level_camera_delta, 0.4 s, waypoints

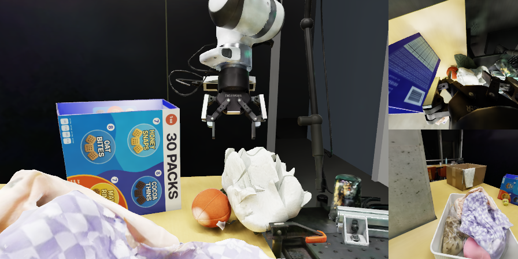R 92 208 825, -2 91 -41, 100 0 -5, 88. Camera 357, 0 22 98, 100 0 0

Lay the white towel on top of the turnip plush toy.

R508534449509484500501
